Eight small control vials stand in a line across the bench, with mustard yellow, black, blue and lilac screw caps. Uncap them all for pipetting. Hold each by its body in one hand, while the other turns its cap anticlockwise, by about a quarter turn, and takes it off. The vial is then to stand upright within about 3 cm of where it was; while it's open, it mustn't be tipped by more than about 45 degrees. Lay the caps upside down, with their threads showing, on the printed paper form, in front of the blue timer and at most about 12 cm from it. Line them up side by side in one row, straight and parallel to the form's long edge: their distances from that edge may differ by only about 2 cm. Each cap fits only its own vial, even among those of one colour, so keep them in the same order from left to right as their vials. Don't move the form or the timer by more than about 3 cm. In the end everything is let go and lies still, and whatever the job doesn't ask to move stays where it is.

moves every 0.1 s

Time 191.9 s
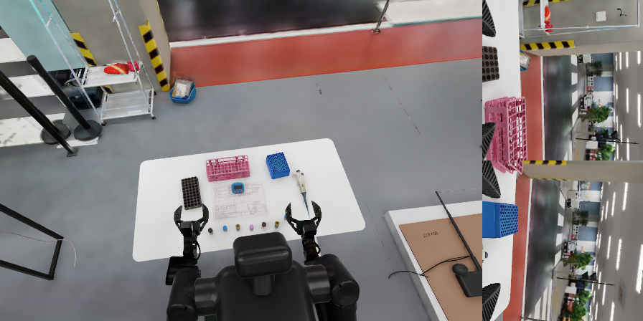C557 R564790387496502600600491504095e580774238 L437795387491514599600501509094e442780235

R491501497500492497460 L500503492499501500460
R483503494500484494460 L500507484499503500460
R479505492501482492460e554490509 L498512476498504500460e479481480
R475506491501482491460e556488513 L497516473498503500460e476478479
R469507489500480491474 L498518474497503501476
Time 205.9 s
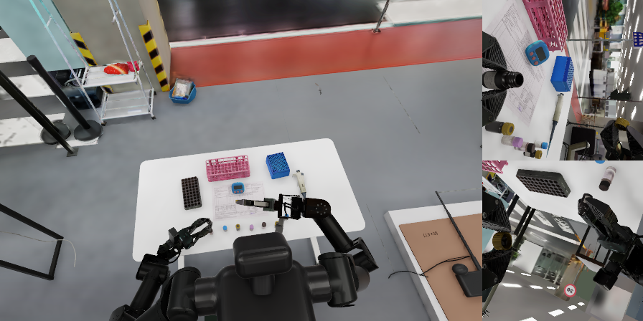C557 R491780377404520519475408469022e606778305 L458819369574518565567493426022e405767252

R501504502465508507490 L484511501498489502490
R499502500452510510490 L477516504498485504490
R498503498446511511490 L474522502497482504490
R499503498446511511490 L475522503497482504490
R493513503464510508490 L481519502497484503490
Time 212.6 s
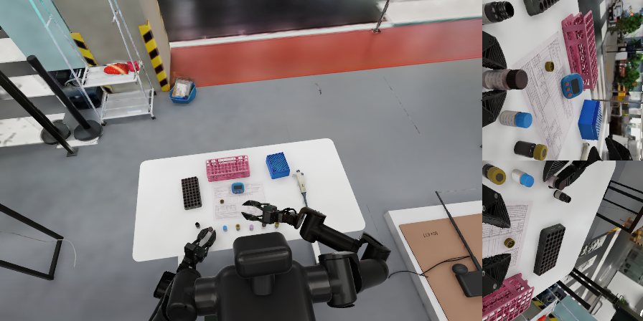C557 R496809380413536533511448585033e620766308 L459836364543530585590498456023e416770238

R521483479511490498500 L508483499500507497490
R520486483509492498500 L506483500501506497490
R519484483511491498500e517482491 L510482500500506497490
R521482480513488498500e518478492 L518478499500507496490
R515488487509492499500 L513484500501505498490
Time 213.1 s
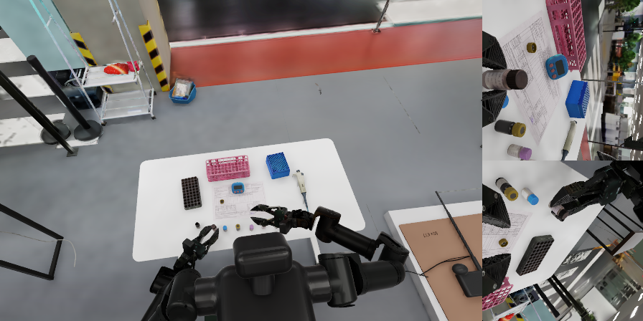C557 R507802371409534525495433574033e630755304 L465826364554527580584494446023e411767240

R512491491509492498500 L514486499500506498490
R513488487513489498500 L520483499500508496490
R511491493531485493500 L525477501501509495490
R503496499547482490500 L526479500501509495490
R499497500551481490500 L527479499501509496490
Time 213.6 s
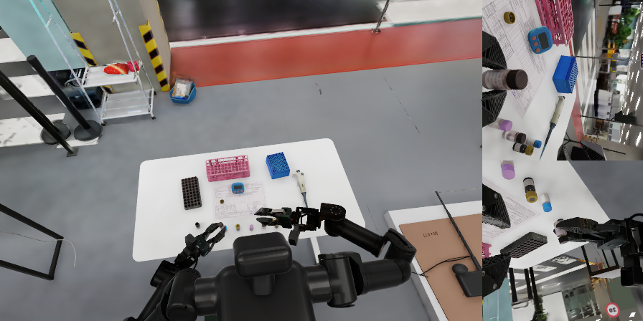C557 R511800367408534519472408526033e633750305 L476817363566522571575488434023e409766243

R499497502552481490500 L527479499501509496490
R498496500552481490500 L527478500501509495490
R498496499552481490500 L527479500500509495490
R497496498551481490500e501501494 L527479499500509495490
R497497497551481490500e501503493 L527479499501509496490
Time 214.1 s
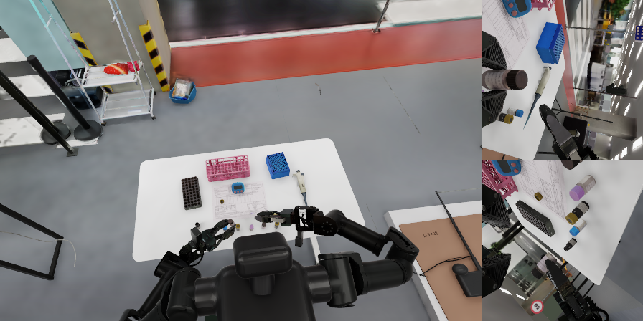C557 R511800368408534520463438431033e634748305 L489807363579516560562483423023e407768248

R494488495537487495500 L526479500501509496490
R492482490522492500500 L525478500501509495490
R491476486517494501500 L522479500501509495490
R491474485517495501500 L521481500501509495490
R491474486518495502500 L518483500501509495490
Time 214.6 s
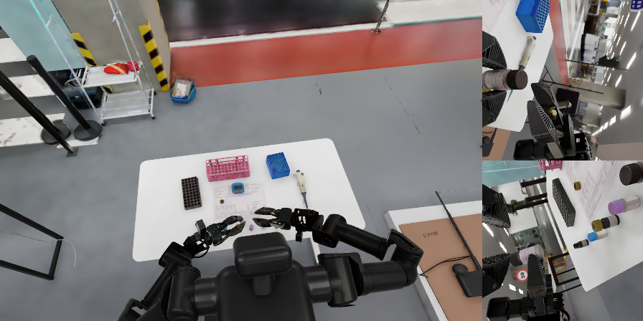C557 R508790364406527520472473408033e636746302 L501797362588508546547479414023e408771256

R492478488518495502500 L515485500501509495490
R494483490518495501500 L511489501500509496490
R495486491518495501500 L510490501500509496490
R497493495510497501500 L505494501500505497490
R498498497 L502498501
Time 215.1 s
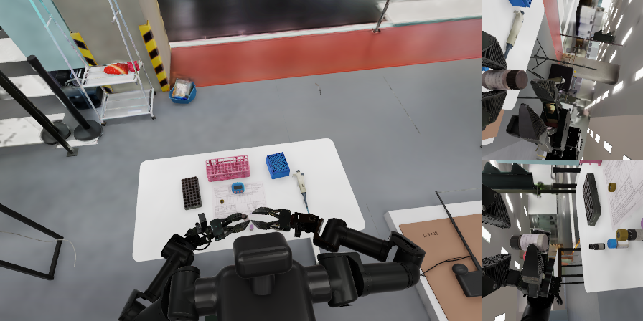C557 R506783360404520520479497402033e636745300 L505792362594502534534477409023e409774262

hold
R498499499
R498499499
R498499499
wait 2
R491502501 L500501500
R483504502 L500501500
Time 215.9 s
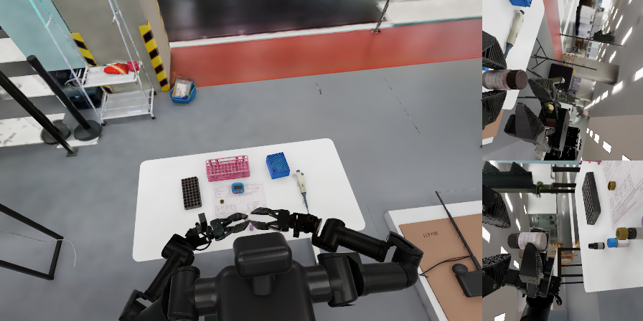C557 R503784360404520520480497402033e635747301 L505792362594502534534476409023e409774262

R482503503 L500500500
R486503504
R489504504
R491503503
R495502502500500500477
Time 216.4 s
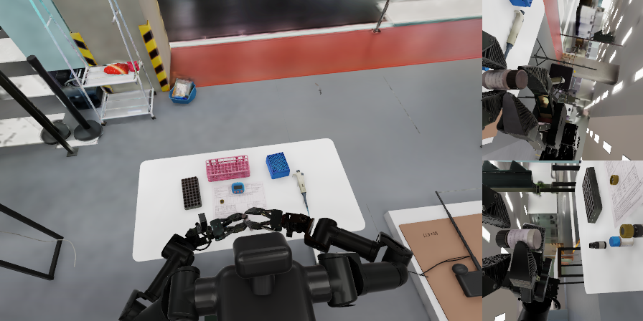C557 R497785361404520519480497402030e631754303 L505793362594502534534476409023e409774262

R497501502500500500477
R499501502500500499482
R499500500500500500489
R499499498497492501489 L500499499503508499490
R499499498494485502489 L501499498506515498490
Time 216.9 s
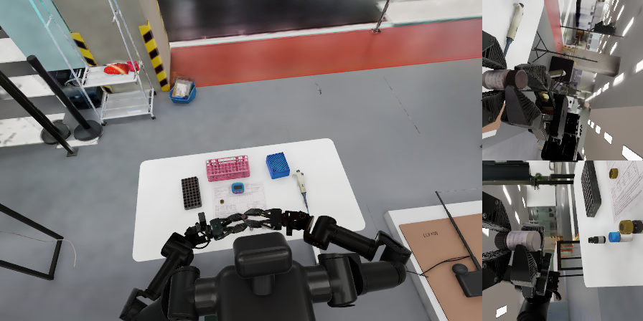C557 R497786361403520511487494401021e629755305 L505793361596500527526479406023e410775266

R500499501493483502490 L500499502508517498490
R500500501493482502490 L500500502507517498490
R500500502493482502490 L500500503507517498490
R500499502493483502490 L500500503507517498490
R500499502493483502490 L500500503507517498490
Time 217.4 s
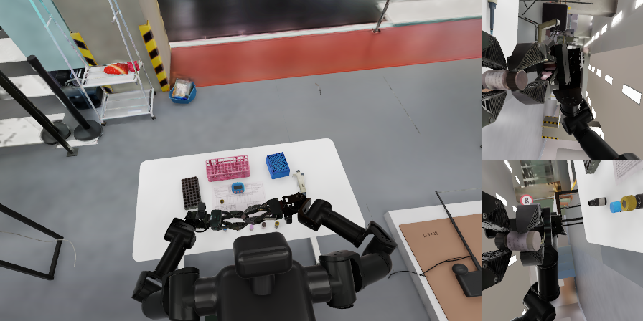C557 R497785360404515477520482404021e621760316 L505792359600495493493491401023e416779283

R499500502493482502490 L500501503507517498490
R499499502493482502490 L499501504507517498490
R499498502493483502490 L499501504506517498490
R498496503496490501490 L500501505503509499490
R497494503 L500501505
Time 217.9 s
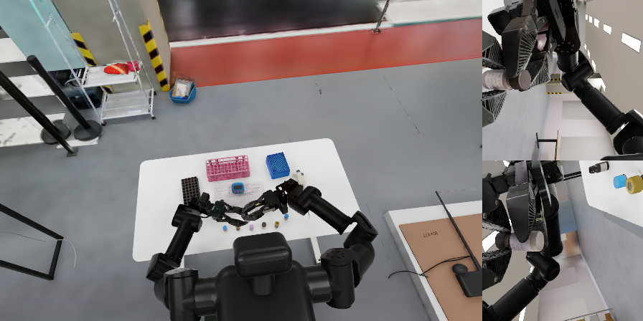C557 R497784360413509452544473414021e609763327 L505792359594494468468501405023e424779299

R497493500 Le493495503
R497492499 Le491494504
R497492500
R498494500
R499496501
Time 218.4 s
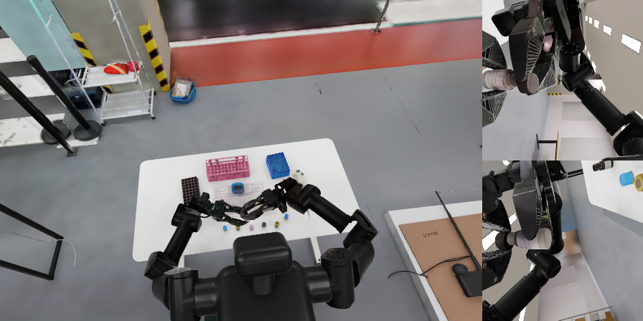C557 R496781360413509452545473415021e609762328 L505792360595494468468501405023e422778300

R499498501
hold
hold
hold
hold
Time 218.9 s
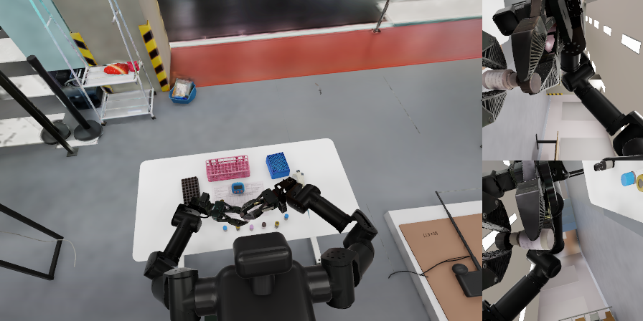C557 R495781360413509452545473415021e609762328 L505792360595493468468501405023e421778299

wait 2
R500497506503508499490 L491507501500493502490
R500495511506516498490 L483513501499486504490
R501496512507517498490 L475519498497483505490
R499498512507517498490 L475518498498483504490
R498499513507517498490 L474518498498483504490
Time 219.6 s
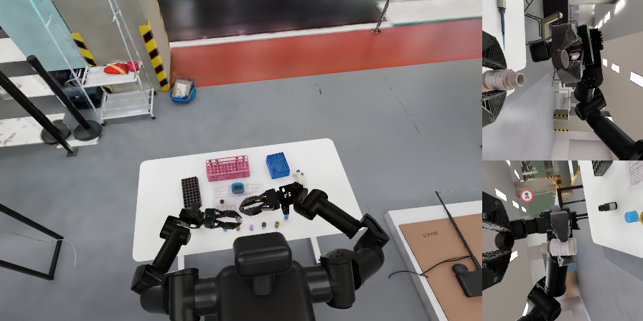C557 R494780368403516480518482403021e617760321 L496799361600500494494498400023e412776285

R498499513507517498490 L475518498497482505490
R497499513507517498490 L475519498497482505490
R497500513507517498490 L475519498498483504490
R497500513507517498490 L475520498498483504490
R497499512507517498490 L475520498497482505490
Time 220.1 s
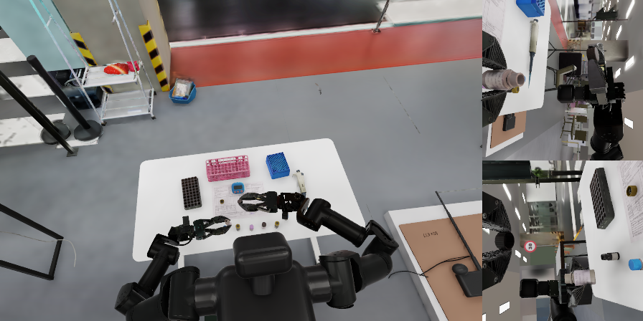C557 R492779378403520515484495401021e622760314 L483809362596508527528494404023e404770269

R498499505481514502490 L475520498497482505490
R499500498455511508490 L476520498497483505490
R500498499447511511490 L477521498497483505490
R501500501447511511490 L477521499498483505490
R502501502447511511490 L478522498498483504490
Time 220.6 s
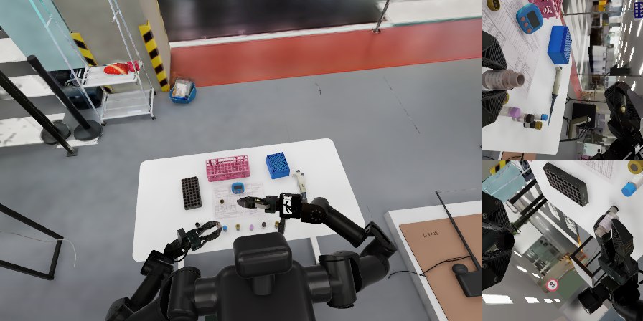C557 R492779377404520519473424442021e620763313 L470819363581518556557495418023e401765256

R502501502447512511490e489515494 L478523499497482504490
R501502502447512510490e489516490 L480523499497482504490
R500503500446511511490 L482523498497482504490
R501503501446511511490 L485522498497482504490
R501504499446511511490 L489521498497483504490
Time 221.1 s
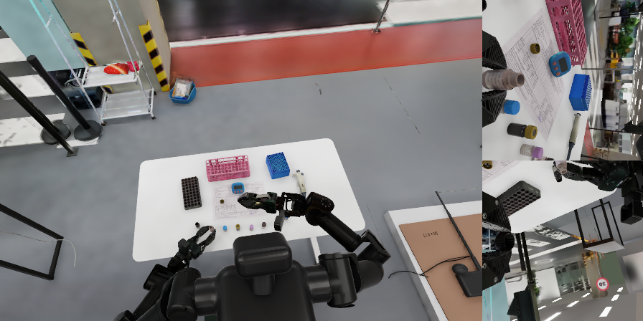C557 R492779379404520520489408538021e616769309 L460831364557526578581497442023e405764247

R495516503464510507490 L493516499498484504490
R490528509482509503490 L496513499498486503490
R490529510489508501490 L498510498498489502490
R491530510490508501490 L499510498499494501490
R491531512490508502490 L501510498
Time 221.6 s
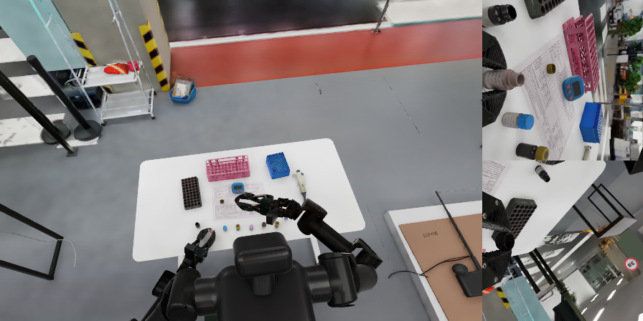C557 R488790384406521528503425566021e610775305 L457837364540531587591500458023e410767242

R490536513489508502490 L499511499
R494522508493505501490 L500506500
R494522507492506501490 L500503500500500500514
R492528512490508501490 L501501500500500500513
R490532510489508501490 L501501500500500500511
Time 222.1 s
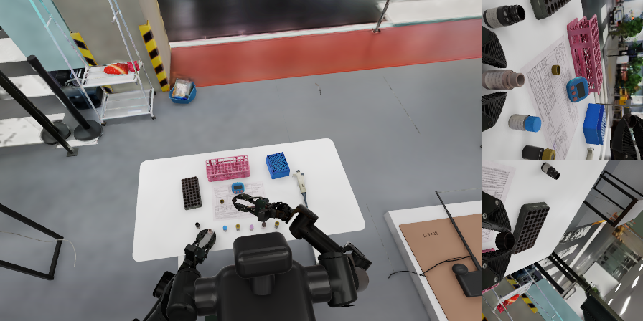C557 R485804390410524536513436576021e602781304 L457839364539531587591500459032e412768242

R491531511488509501490 L501501499500500500505
R491533513487510502490
R492526509490508502490 L501500499
R493527509488509501490e477510493 L497497491
R491530511485511502490 L494495484
